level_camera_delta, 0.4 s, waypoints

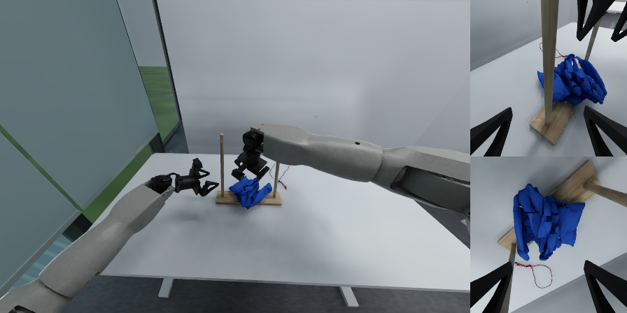R 70 447 497, 0 98 21, -76 -14 64, 88. L -106 487 502, 79 34 52, 55 -1 -83, 89. Base. Camera 654, 0 58 81, 100 0 0

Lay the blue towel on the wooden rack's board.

done
